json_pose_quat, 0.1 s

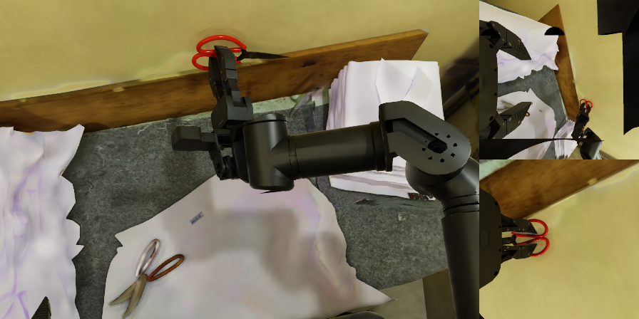R 653 14 254, 100 0 -8, 7 -42 90, 27. L 268 436 251, 75 -34 -57, -42 -91 0, 108. Camera 173 67 1015, 31 -6 -95, -20 -98 0
{"right": {"position": [0.653, 0.014, 0.254], "rotation": [0.365, 0.619, 0.395, 0.572], "gripper": 0.027}, "left": {"position": [0.268, 0.436, 0.251], "rotation": [0.099, 0.865, -0.188, 0.454], "gripper": 0.108}}

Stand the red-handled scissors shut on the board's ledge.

{"right": {"position": [0.658, 0.015, 0.252], "rotation": [0.363, 0.622, 0.395, 0.571], "gripper": 0.000}}
